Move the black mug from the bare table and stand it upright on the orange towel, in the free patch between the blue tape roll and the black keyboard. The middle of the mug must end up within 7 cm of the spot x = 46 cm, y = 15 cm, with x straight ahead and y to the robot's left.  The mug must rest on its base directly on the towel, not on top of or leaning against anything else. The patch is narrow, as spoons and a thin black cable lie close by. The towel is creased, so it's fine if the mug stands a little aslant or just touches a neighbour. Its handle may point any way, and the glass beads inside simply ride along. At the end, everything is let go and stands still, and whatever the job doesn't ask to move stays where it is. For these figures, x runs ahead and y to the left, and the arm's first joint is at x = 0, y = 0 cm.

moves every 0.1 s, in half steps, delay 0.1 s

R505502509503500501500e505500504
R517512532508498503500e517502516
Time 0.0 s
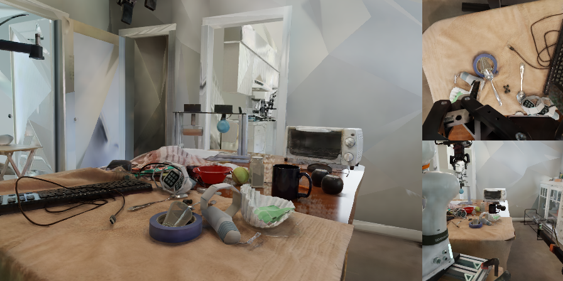C505 R459450388495598483428508569088e402386297

R540526567516496505500e537504532
R563544607525494509500e561508556
R592562644534494514500e583516581
R618580673541496513500e602528604
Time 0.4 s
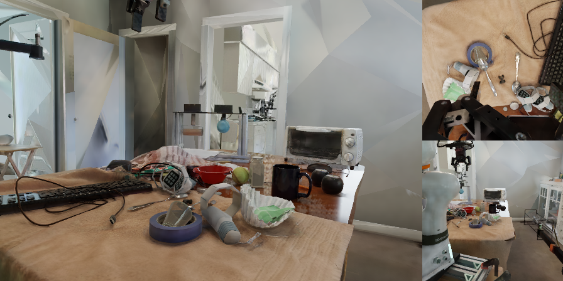C505 R466455400494600494427500568088e408387303

R645598688543496509500e614542623
R666618695545498504500e619560636
R623586643530500502500e589550605
R635598637529502496500e585564609
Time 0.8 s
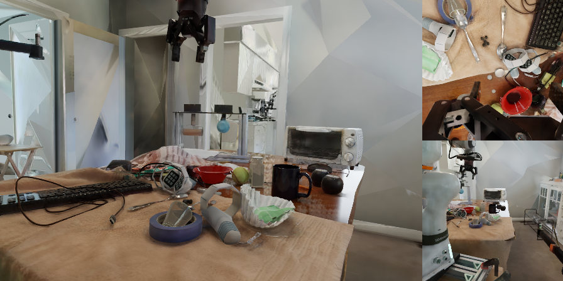C505 R488472424492598516427484566088e421392317

R653606641531504486500e580580614
R682628644534504478500e581600624
R698652631529506469500e581620632
R646616593519502476500e559596600
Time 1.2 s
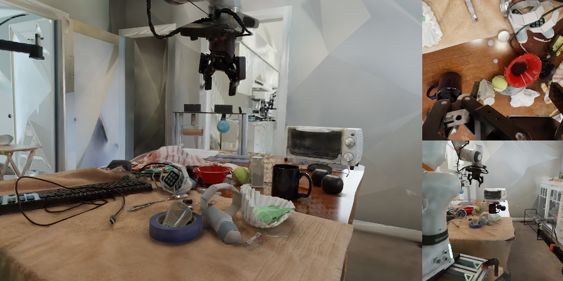C505 R511489442502595531428480567088e432403332

R640616580516502471500e550604596
R637604570515502465500e539608588
R644602562514500459500e534616586
R634604549509500457500e529620580
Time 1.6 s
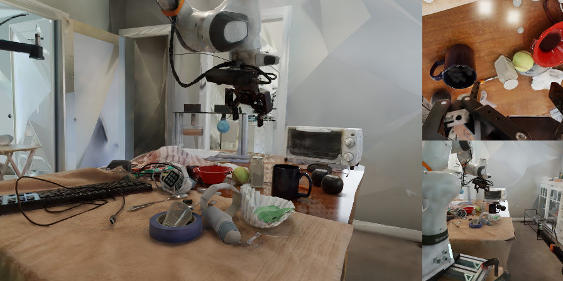C505 R532508451518591538428486568088e439418345

R616594540506498461500e523614569
R590570534505496466500e517598554
R562542528503496476500e511572537
R537514523503496485500e505544522
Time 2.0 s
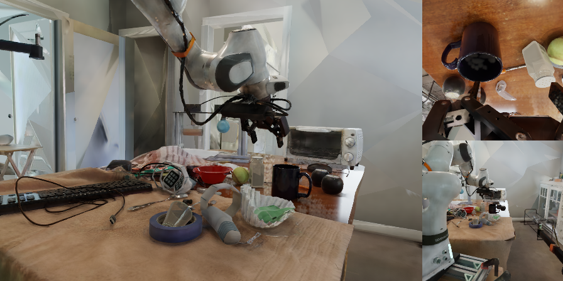C505 R546522454534586539427498568088e442430353

R521496518503496492500
R512488514502496495500
R509488509
R506494506
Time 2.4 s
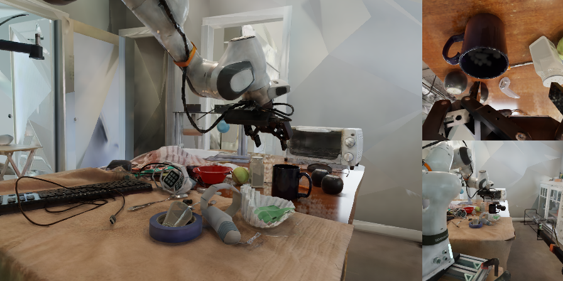C505 R548522455536584540426500568088e443434355

R505498504
R505500504
R502502504
hold
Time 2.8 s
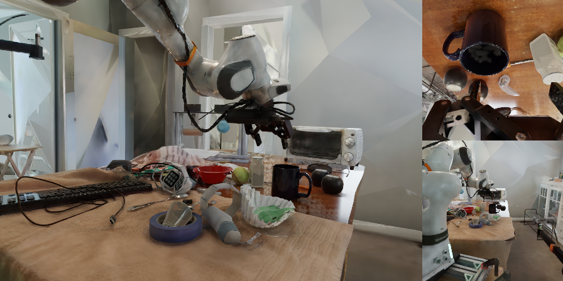C505 R549521456536584540426500567088e443434355

hold
hold
hold
hold
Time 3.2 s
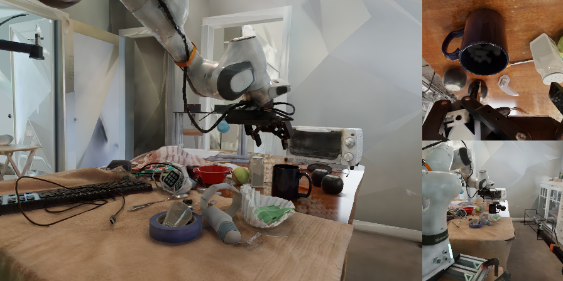C505 R549522456536584540425500567088e443435356

R501518493489502510460
R503538489481502519460
R511554494481502519460
R522560502486504512466
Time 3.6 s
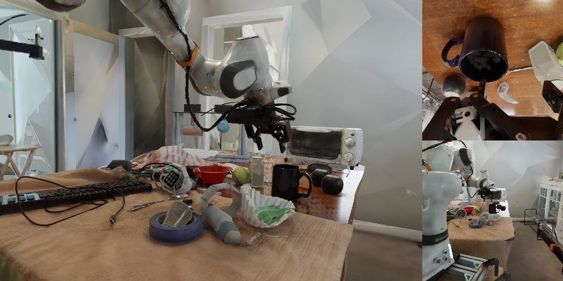C505 R547525455530589535425499566065e444438356

R529568512491506505476
R533572515494506501485
R531560515496506500494
R529548512
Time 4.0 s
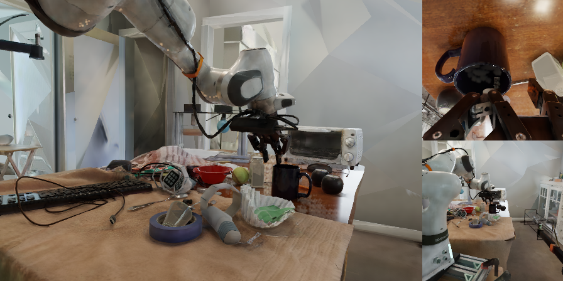C505 R549535457527591532425499566041e447447358

R525530509
R523520506
R522516502
R521514500
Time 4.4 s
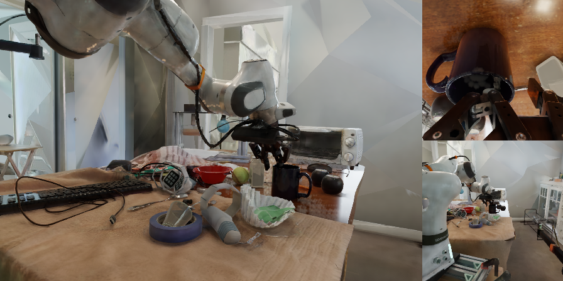C505 R551539459528590533424499566041e449455358

R519512497
R517506493
R514504493498506501460
R513500491498506501460
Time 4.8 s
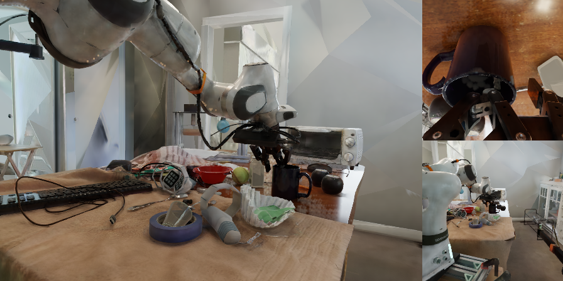C505 R552541460528590533424499565038e450459358

R511500490498506501462
R510500488498506501472
R507500492498504501481
R503500496498502501489
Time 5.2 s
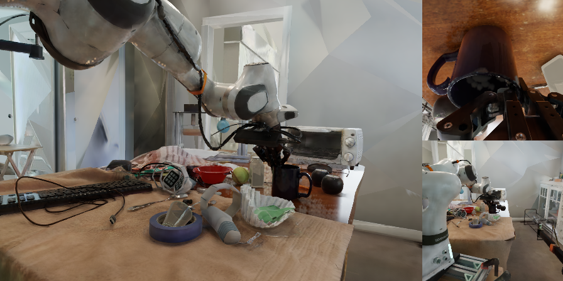C505 R553541459529590532426500567009e451459358

R499500498498502501490
R499500498500500500490
hold
hold
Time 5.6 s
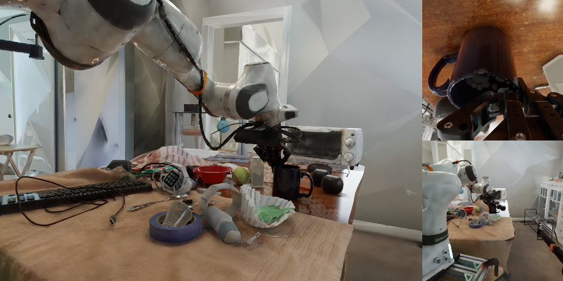C505 R553541459529591531426500567009e451459357

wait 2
R499474498
R499448498
R491416491
R483386484
R472380476
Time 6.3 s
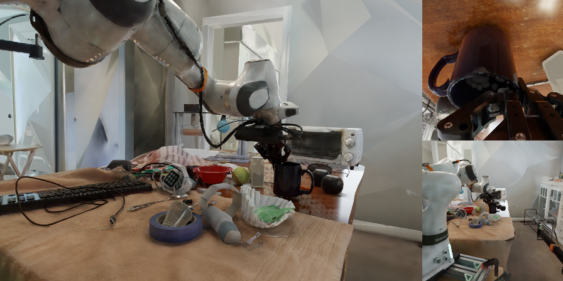C505 R554535459530590532426500568009e451455357

R462386470
R462420470
R469452471495498503490
R479474473
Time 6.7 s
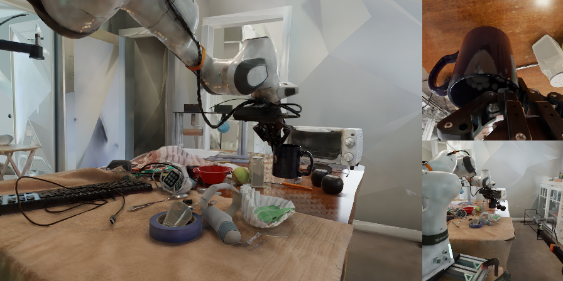C505 R551523458528590533426499568009e448445356

R487486475
R492486480
R494480485
R494478489
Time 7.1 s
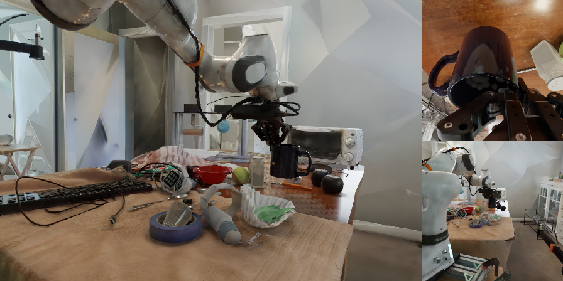C505 R550523456528591531426499567009e447442356

R495484491
R496494493
R498504496
R500508500
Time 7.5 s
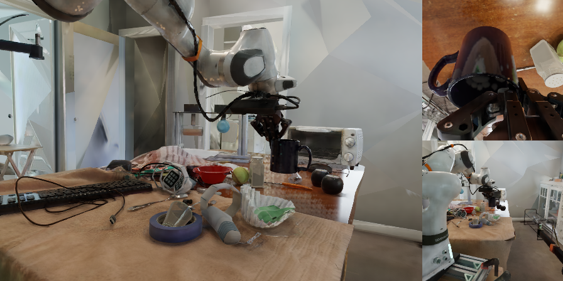C505 R549520455528591531426500567009e445439356

R502506504
R503502505
R504500507
R504500507
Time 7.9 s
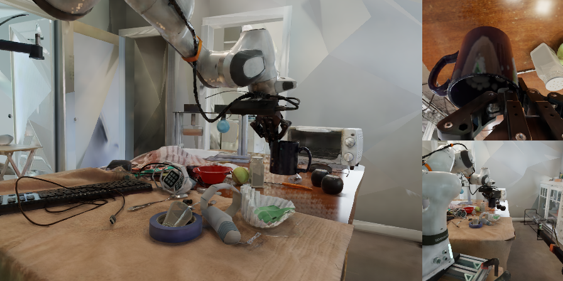C505 R549521454528591530426500567009e445439356

R504500507
R504500507
R504500507
R503500505
R505502504
R505502504
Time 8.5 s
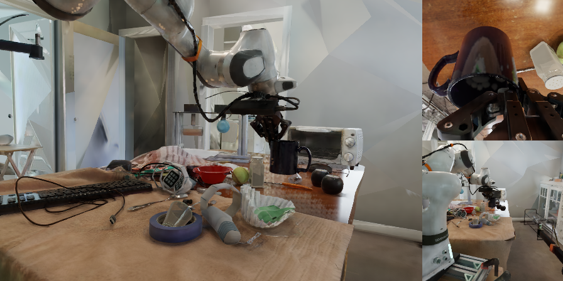C505 R549521455528591531426500567009e445438356

R505502504
R478494489500492500490
R453486475500484500490
R452488473500486500490
R428480459499482503490
R409472448500478504490
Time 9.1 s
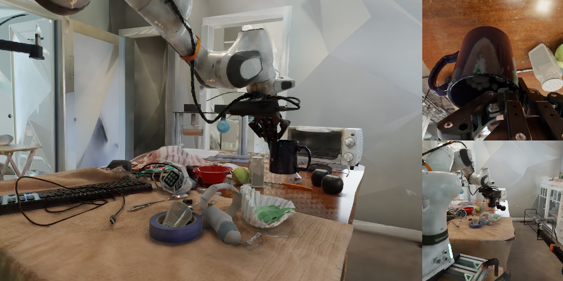C505 R547520454529590533422502562009e443434355

R394468441499474507490
R383466433499472507490
R376464428499470507490
R373466427499470507490
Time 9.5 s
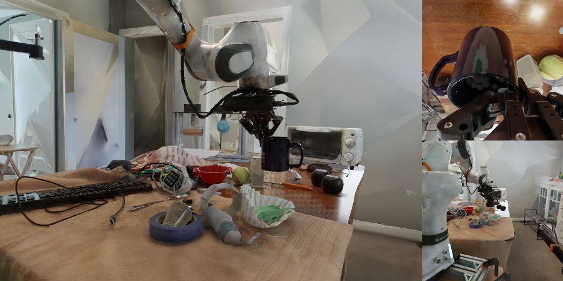C505 R537517448524590536414502552009e439423350

R372470425498470505490
R372472425500472504490
R375474426500472504490
R376480428500472504490
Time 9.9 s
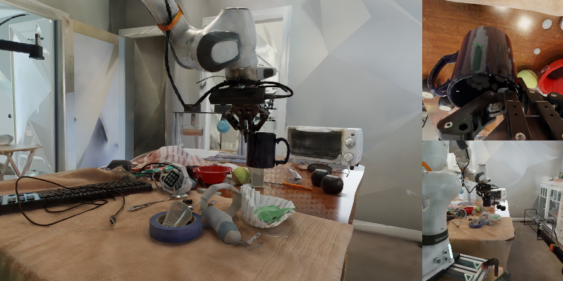C505 R524514441518591538408502539009e434411342

R376484428502474504490
R380486427502476504490
R382490426501476502490
R385490427501476502490
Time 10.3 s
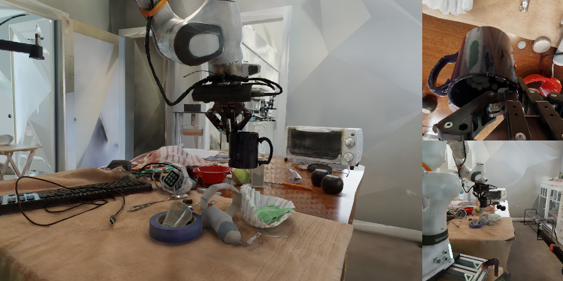C505 R510514433512591540404501528009e429403334

R386490429501476502490
R388490428503476501490
R388490430503478501490
R390490429503478501490
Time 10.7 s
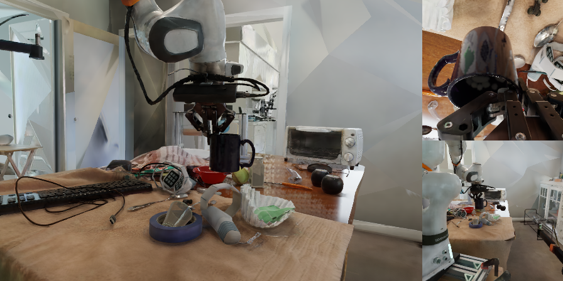C505 R496516426507591541401500517009e425397327

R392488428503478501491
R393488430502476499490
R395486429502476499490
R396486431502478499491
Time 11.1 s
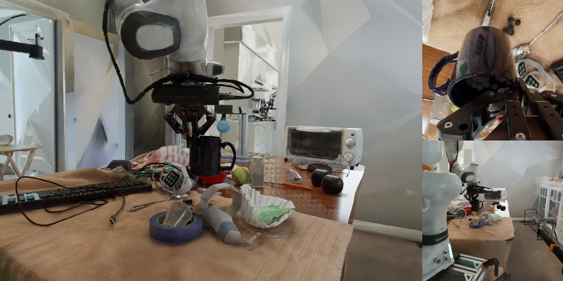C505 R483517418502591541400500506009e420393320

R396488431502478499490
R397488432502478499490
R399500433502476499490
R401510437504476498490
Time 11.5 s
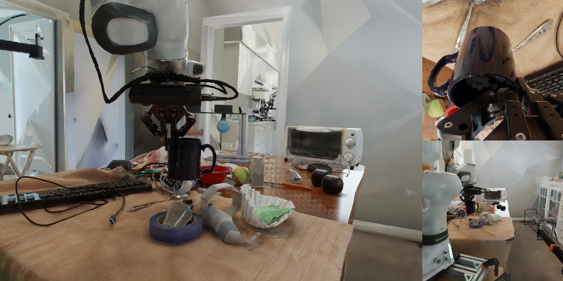C505 R470518410497591541400499495009e416390313

R416512447504478498490
R433530459501486497490
R449538468501492497490
R464536478
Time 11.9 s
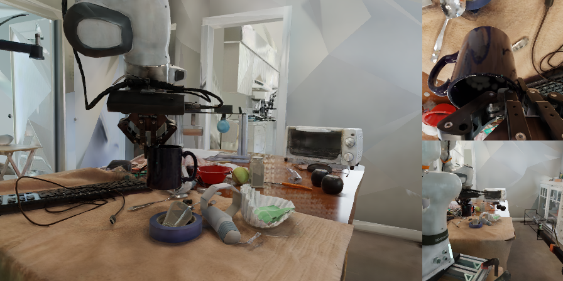C505 R461524404494591541401499487009e413389311

R476538485
R486536494
R490526498
R492520502
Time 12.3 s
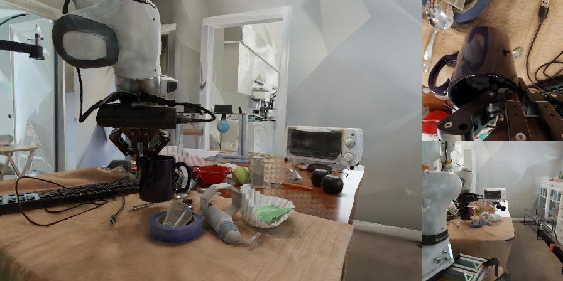C505 R458530401494591541401499487009e414390314

R493514508
R495510512
R495510512
R495510512
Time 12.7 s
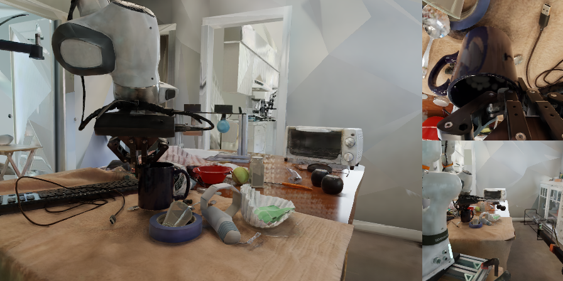C505 R458533401494591541401499487009e415391317

R495512512
R496512514
R496512514
R496506514
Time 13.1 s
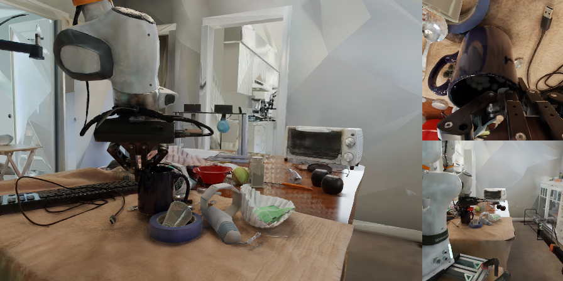C505 R458536401494591541401499486009e416391319

R498500513
R496500509
R495500507
R495500507
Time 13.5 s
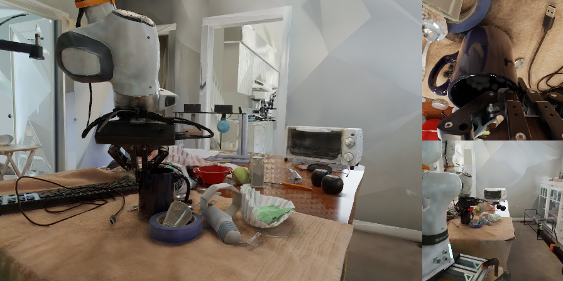C505 R458536401494591541401499486009e416392320

R495500507
R495500507
R496500505
hold
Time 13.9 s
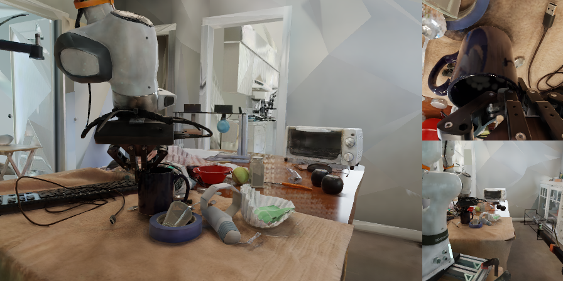C505 R458536402494591541401500486009e416392320

hold
hold
hold
R502500499500500500532
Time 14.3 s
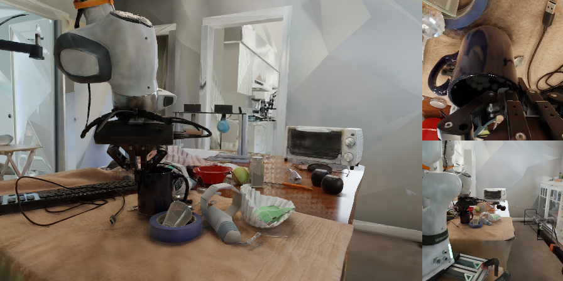C505 R457536403494591541401500486009e416392320

R502498499500500500532
R503468496500500500531
R499438494501500502522
R494400489501500502513
